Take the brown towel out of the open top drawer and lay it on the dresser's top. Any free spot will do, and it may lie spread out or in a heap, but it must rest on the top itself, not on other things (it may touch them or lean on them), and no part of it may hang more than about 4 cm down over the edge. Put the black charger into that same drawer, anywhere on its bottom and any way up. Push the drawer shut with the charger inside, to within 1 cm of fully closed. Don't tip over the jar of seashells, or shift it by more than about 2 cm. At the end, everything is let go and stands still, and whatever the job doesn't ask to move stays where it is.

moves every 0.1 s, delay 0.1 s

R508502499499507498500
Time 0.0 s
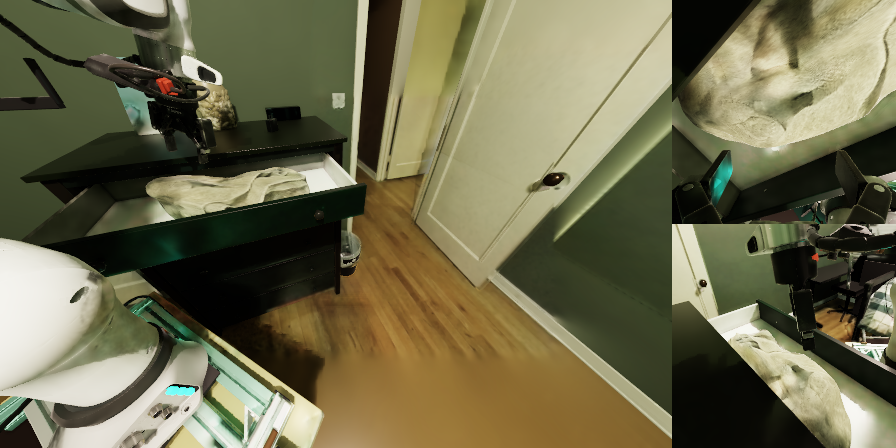C540 R408543367473596493593523470087e408459255

R515504497499515496500
R522507496499521495500
R527508495499524493500
R527509494499525492500
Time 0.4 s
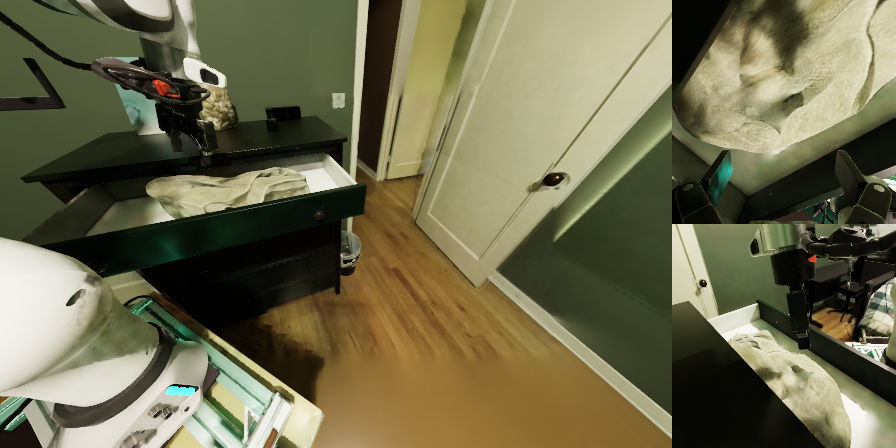C540 R412544366474596494587521455087e407460255

R526509493499526491500
R523510493499526490500
R522511493499526490500
R521512494500526490500
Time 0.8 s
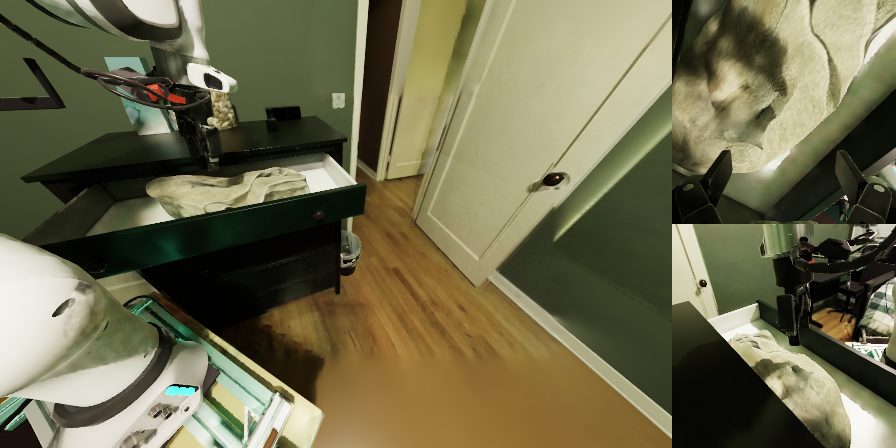C540 R418547366478598497576515437087e405460254

R520513494500526490500
R518515494499526490500
R517516494499526490500
R516517495499526490500
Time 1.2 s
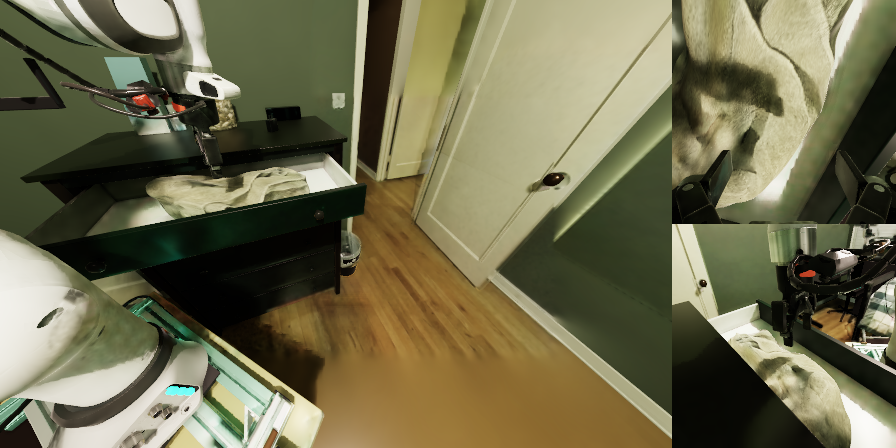C540 R422552365484599499558509419087e401461253

R515518495499526490500
R513519495499526490500
R512520495499526490500
R510526496499524490500
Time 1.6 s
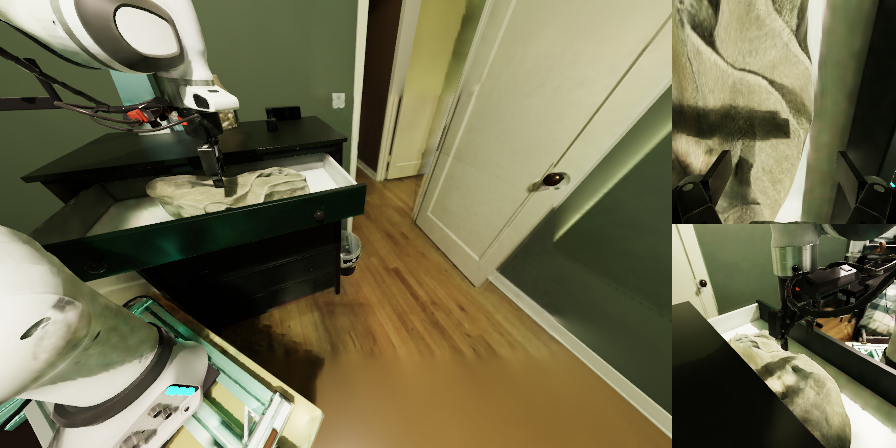C540 R425558364491600500536503407087e398461253

R509530496499522491500
R508523497500515493500
R507523498500509495500
R507522500500505496500
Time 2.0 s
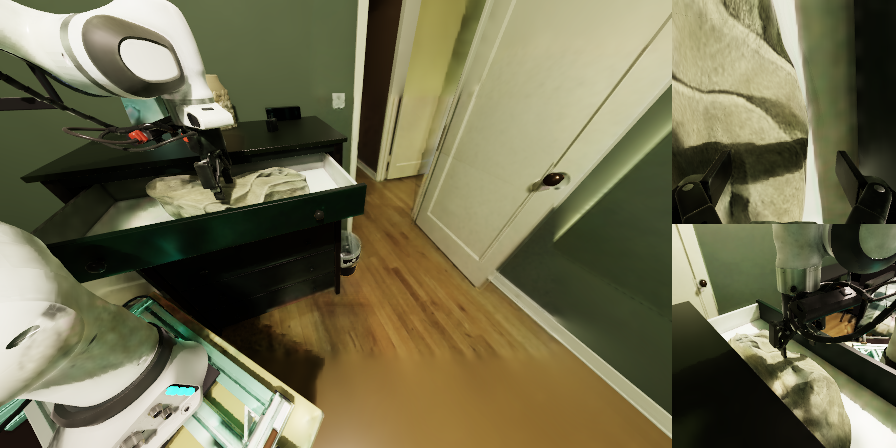C540 R426565363497600499518500402087e395461255

R506522501500503497500
R505521501500502498500
R505518502
R505515502
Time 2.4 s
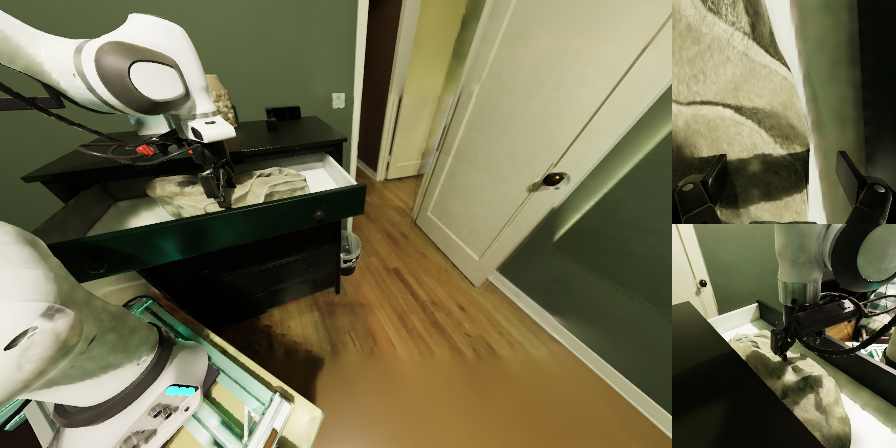C540 R426571363498600499516500401087e396461257

R504513502
R504512502
R504512501
R503513501
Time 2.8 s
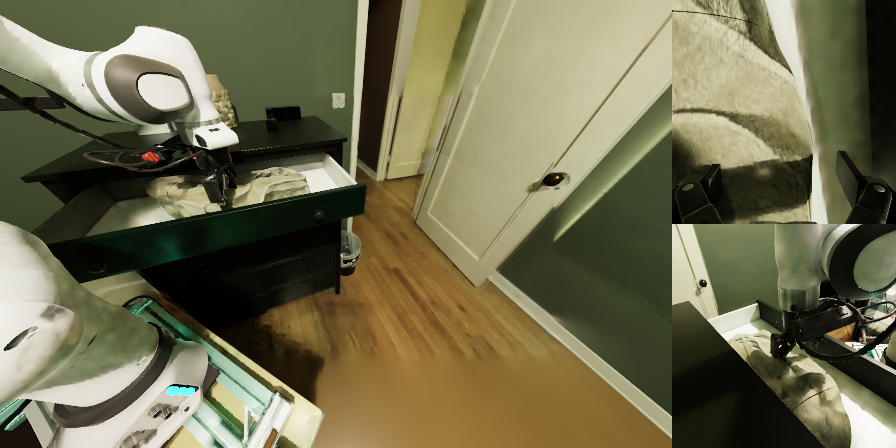C540 R427574363499600500516500401087e397460258

R503513500
R503512499
R503512499
R503512499
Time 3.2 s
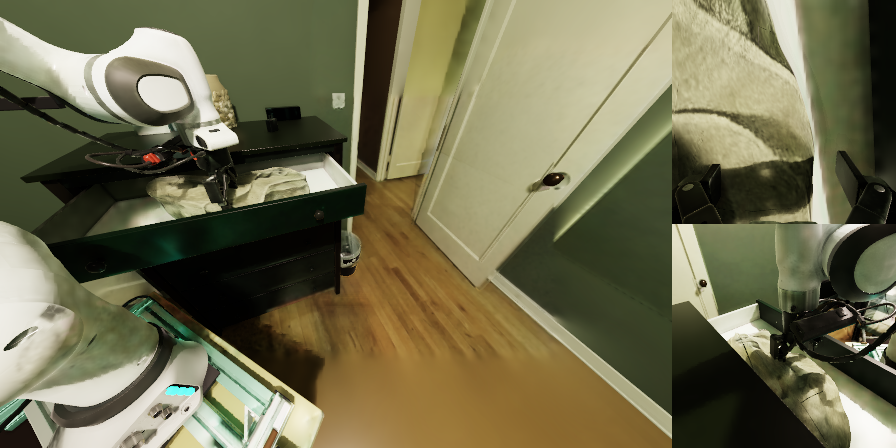C540 R427574363499600501516501401087e397460259

R503512499
R503512499
R503512499
R503512499
R503512499
R503512498
R503512498
R503512498
R503511498
R503511498499502499460
R503511498499502499460
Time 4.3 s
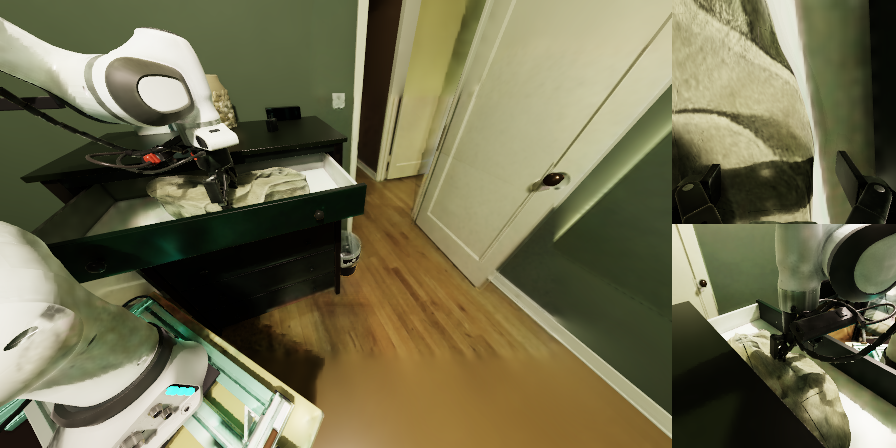C540 R427574364499600501516501401086e397460259

R503512498499502499460
R502513494498502500460
R502515491497502500460
R502516489496502500460
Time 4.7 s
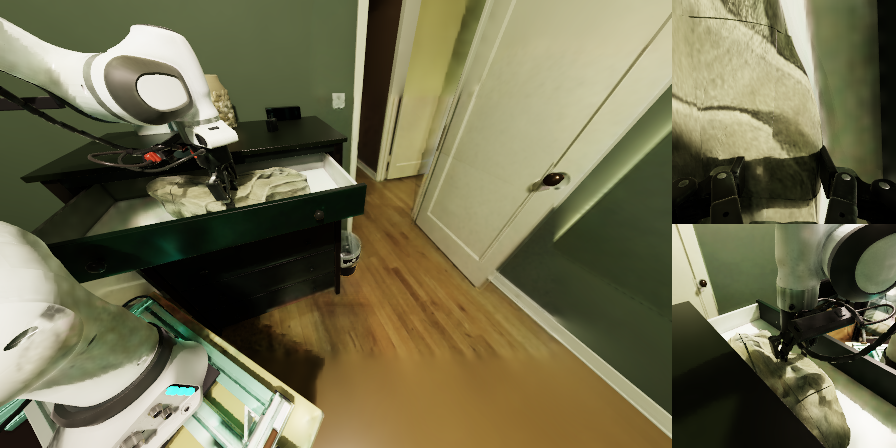C540 R427573366500600503516503401054e397460259

R502516489496502500460
R501515489496502501460
R501515489496502501460
R501515489496502501460
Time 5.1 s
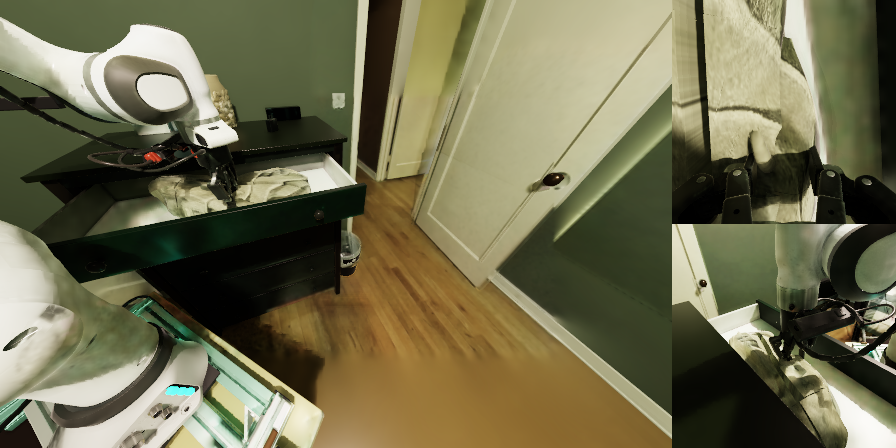C540 R427573366500600503516503401043e397460259

R501515489496502501490
R501515489496502501490
R501515489496502501490
R501515489496502501490
R501515489496502501490
R501515489496502501490
R501515489496502501490
R501515489496502501490
R501515489496502501490
R501515489496502501490
R501515489496502501490
R501515489496502501490
R501515489496502501490
R501515489496502501490
R501515489496502501490
R501515489496502501490
R501515489496502501490
R503503481496502501490
R505491473496502501490
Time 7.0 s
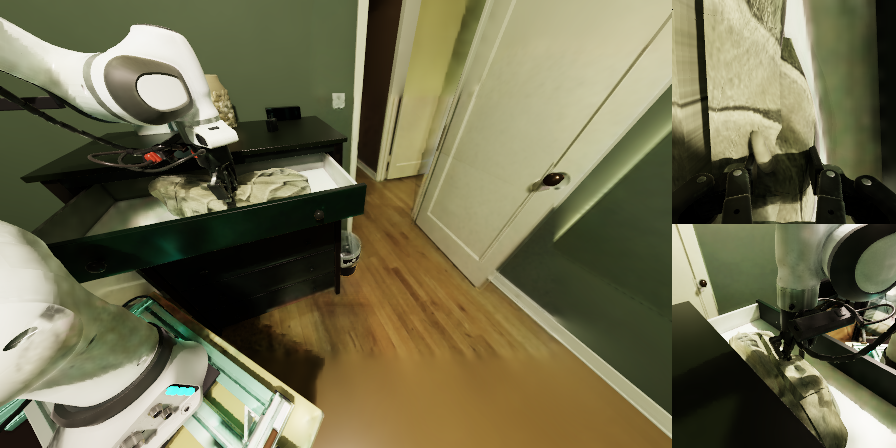C540 R427573366500600503516503401042e396461258

R506476466496502501490
R507462463497501500490
R507447468
R507437473
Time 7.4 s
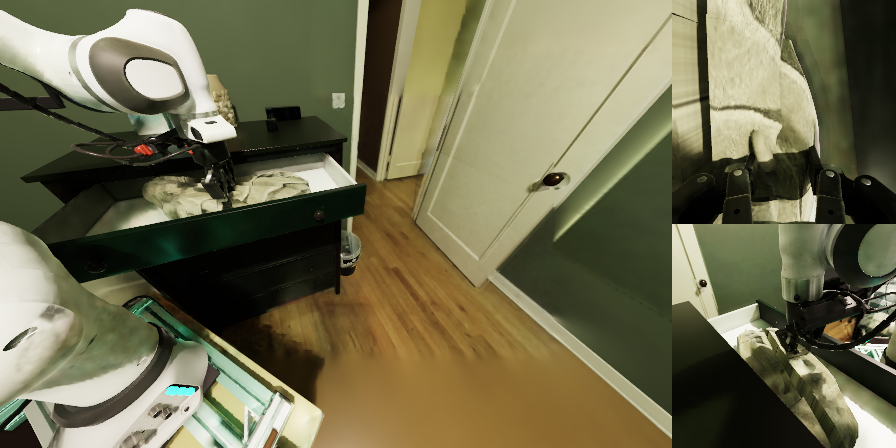C540 R428569359498600499514500401042e394462253

R504428483
R502422490
R499419500
R497417506
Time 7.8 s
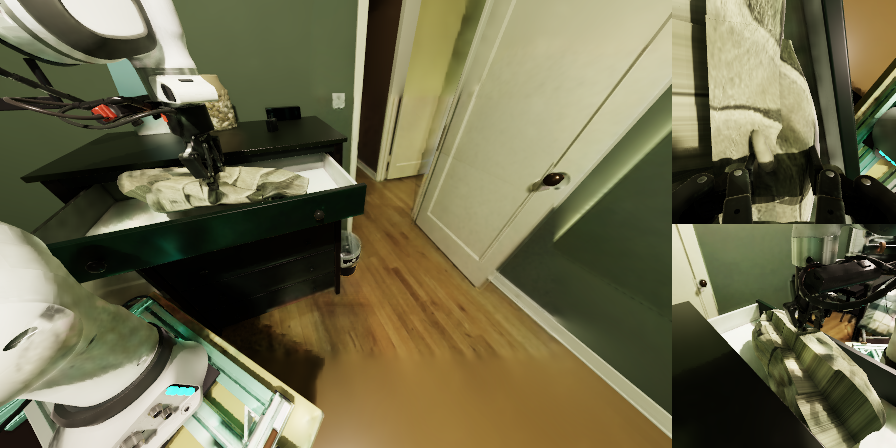C540 R429551354499600500514500401042e390467243

R496418513
R495418517
R495418520
R495419523
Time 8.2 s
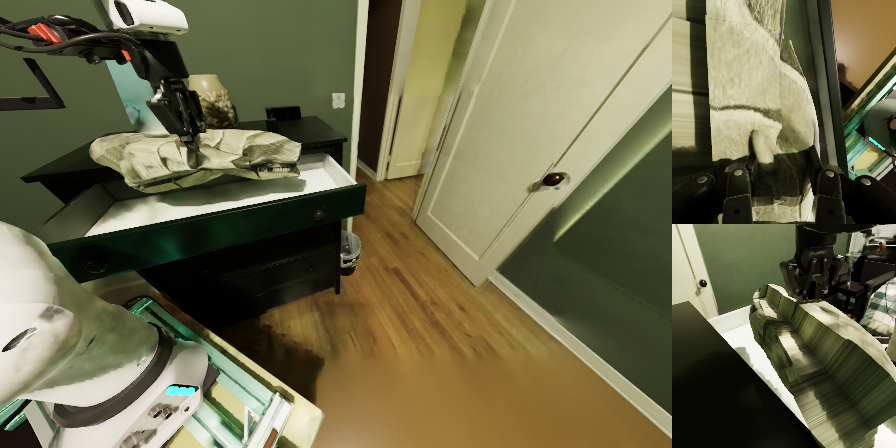C540 R425526358500600502516502401042e390467243

R496419524497502500490
R496420526497502500490
R499441520497501500490
R501462514497501499490
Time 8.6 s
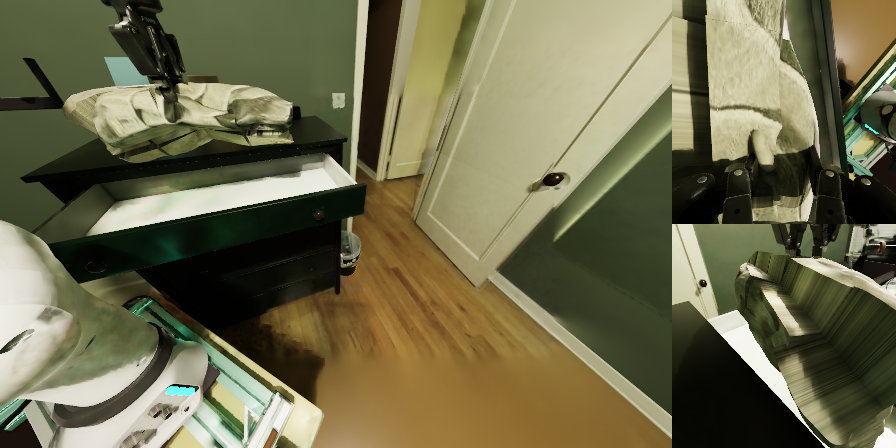C540 R423508363499600502516503401042e392464248

R503480508497501499490
R503488504497502499490
R503489501498502499490
R503488500
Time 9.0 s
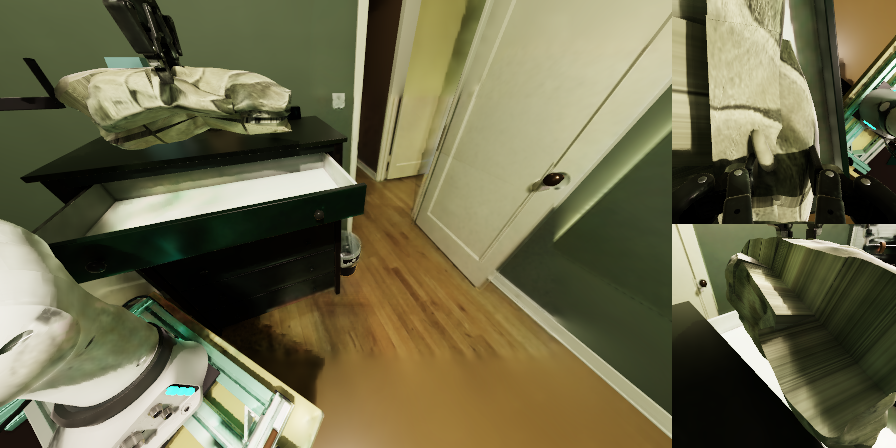C540 R423504366498600501516501401042e395462253

R502489500
R501493500
R501497500
hold
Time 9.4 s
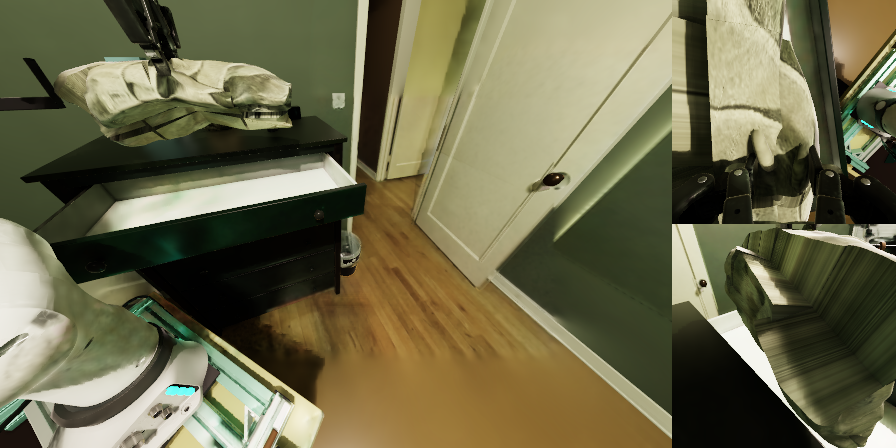C540 R423501365500600500515500401042e395462254

hold
hold
hold
hold
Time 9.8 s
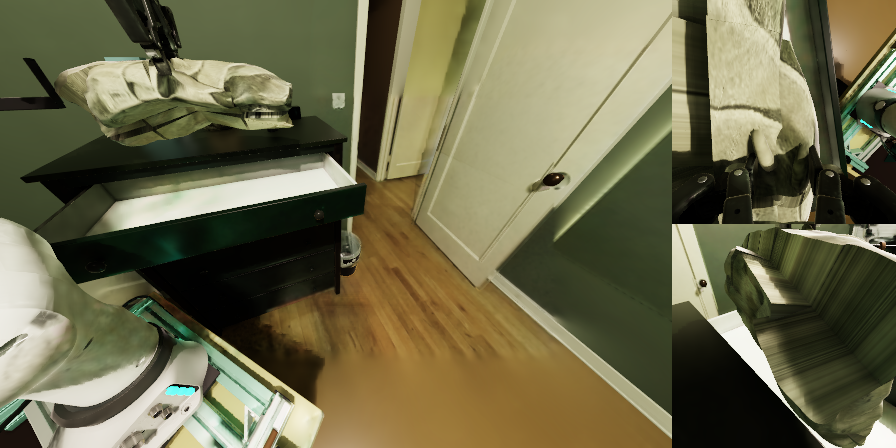C540 R423501366499600500515500401042e395462255

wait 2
R493501514
R487501527
R482501540
R486500537
R486500542
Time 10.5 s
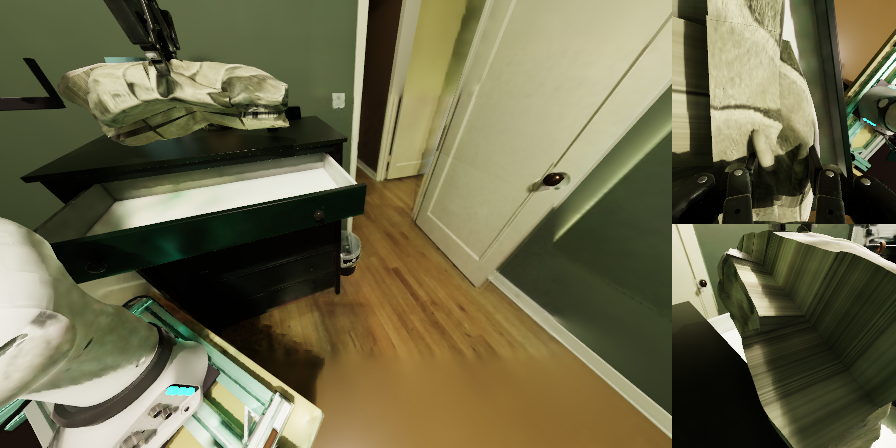C540 R419502372500600498515498401042e397460259

R486499545
R484499551
R488499541
R485499542
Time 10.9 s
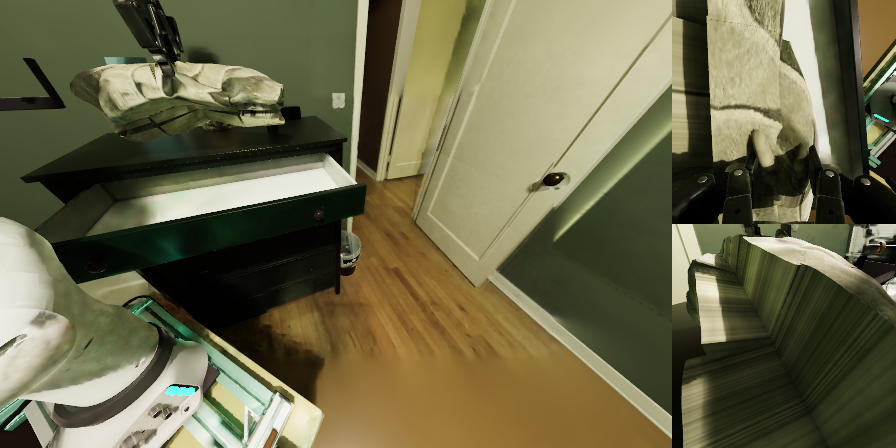C540 R414502382500600498515498401041e400458268

R481499542
R476499546
R480499538
R476500537
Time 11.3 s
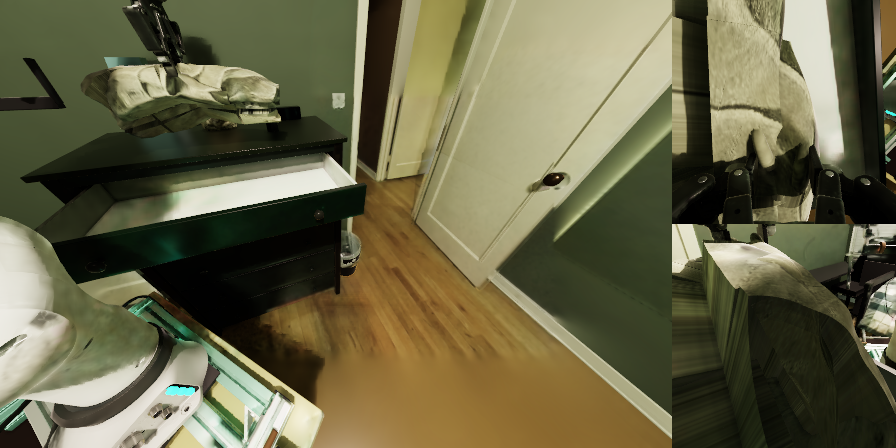C540 R409502390500600498514498401041e404458275

R471501536
R464502538
R469501531
R467502531
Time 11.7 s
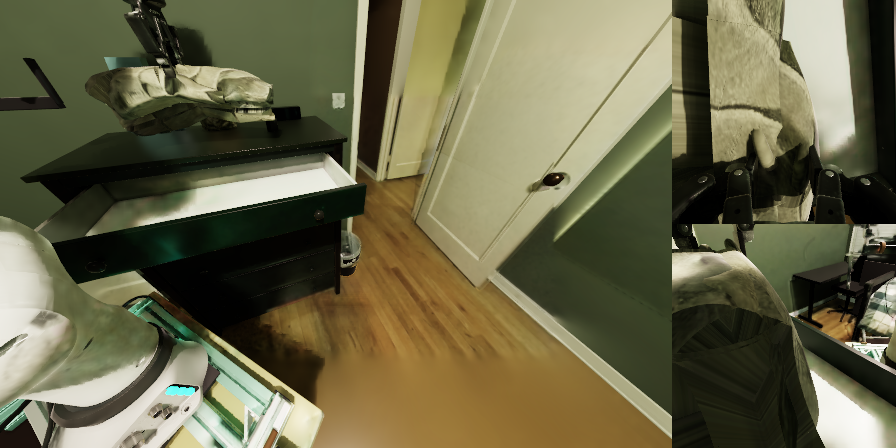C540 R402503398500600498514498401041e407458283

R464502533
R459503535
R465503530
R468515523
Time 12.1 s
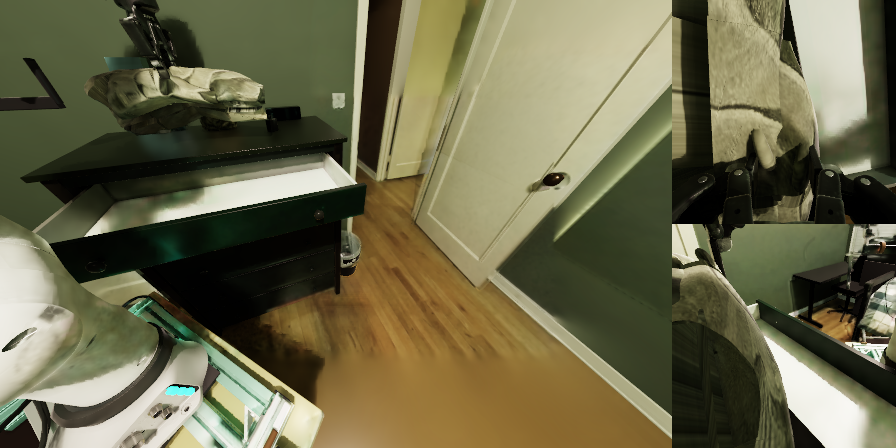C540 R393504405501600498514498401041e410459291

R471527517
R474530513
R481538503
R488544494
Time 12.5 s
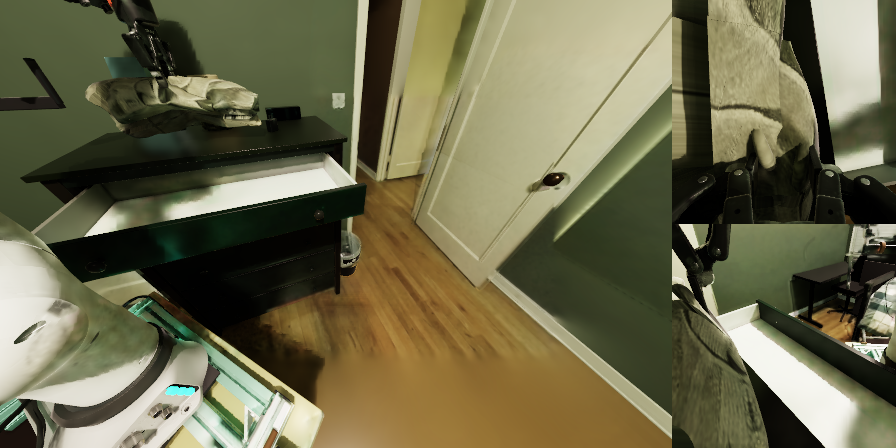C540 R387510409499600498514498401041e411460295

R493546488
R495536486
R496531484
R497528483503500500464
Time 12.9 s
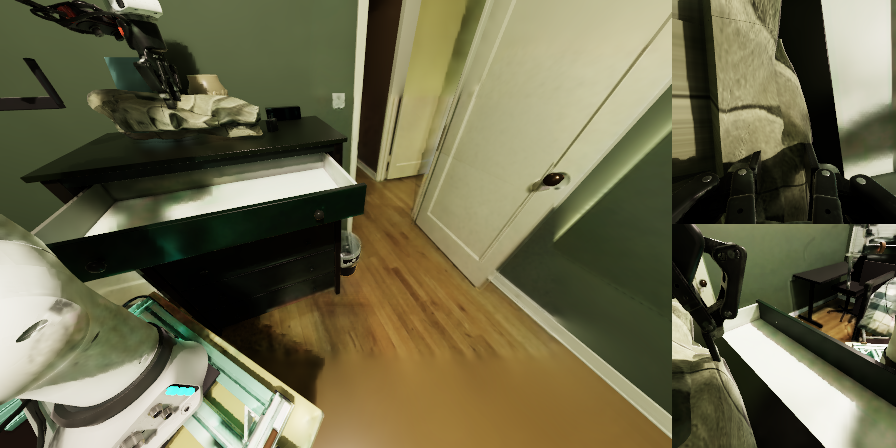C540 R385520409500600498514498401034e411459294

R498528484502499500471
R499527484502499500478
R499524486502498501482
R498521487502498501492
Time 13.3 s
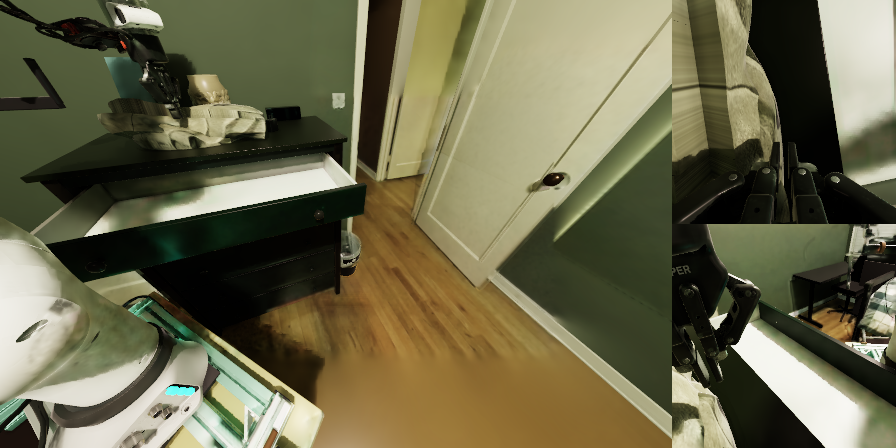C540 R385526407501600498513498401005e409459291

R498519488
R498518489
R498517489
R498517489
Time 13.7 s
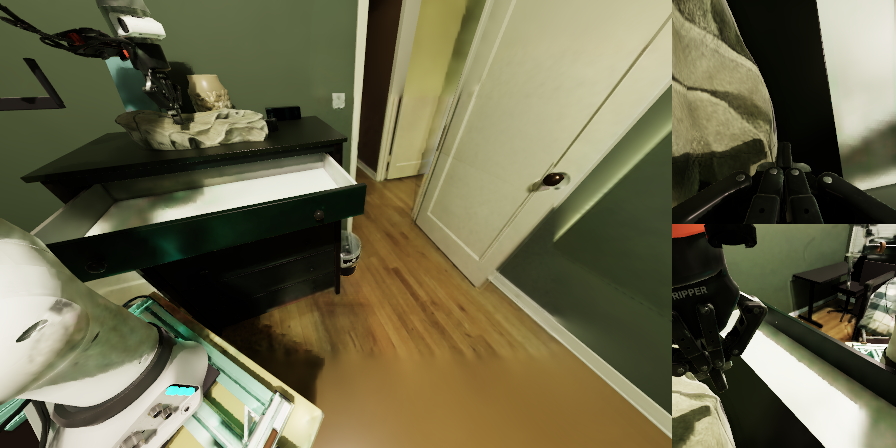C540 R385529405501600498514498401000e408459289

R498514490
R498512491
R497510492
R497508493
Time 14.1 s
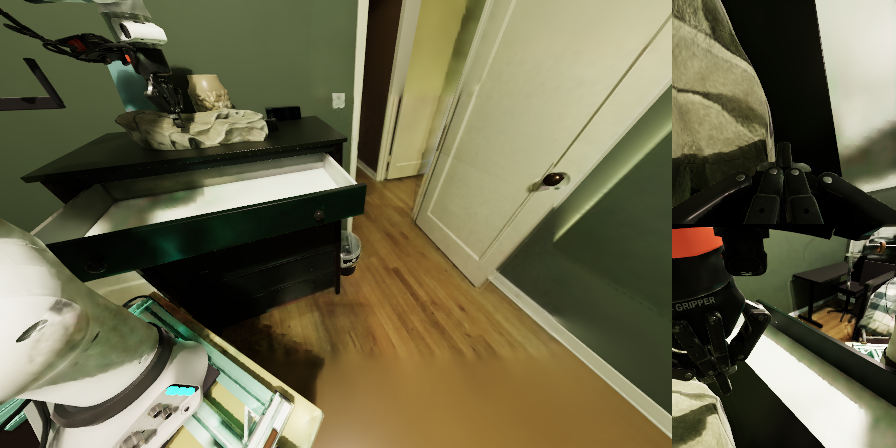C540 R386531405501600498514498401000e408458288

R497508493
R497508493
R498508492
R498507493
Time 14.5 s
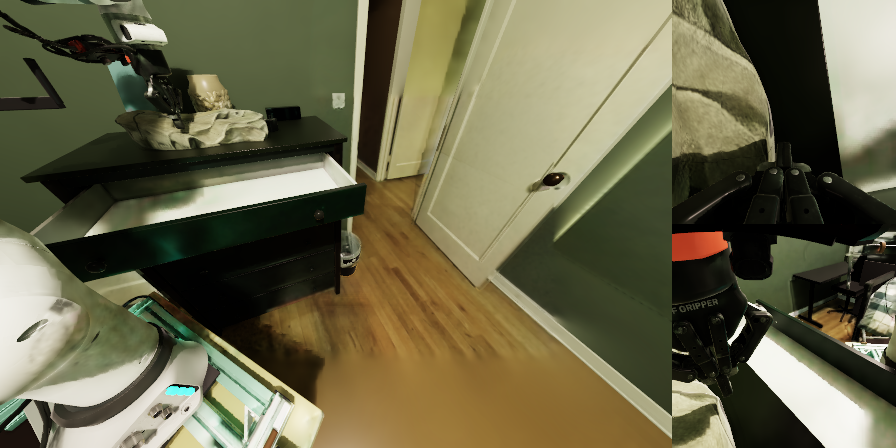C540 R385532404500600500514500401000e407458287

R499505495
R499503498
hold
hold
